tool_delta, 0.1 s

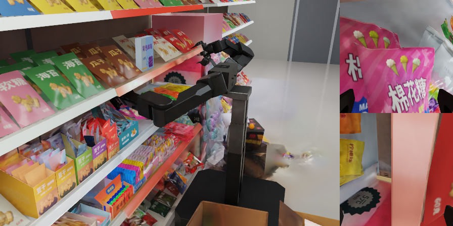R 168 362 2116, -85 40 35, -38 -92 12, 99. L -251 535 1663, -3 53 85, 76 -54 37, 84. Camera 644, 0 34 94, 100 0 0

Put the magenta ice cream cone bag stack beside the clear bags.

R500500500500500500499 L482510516496495498477
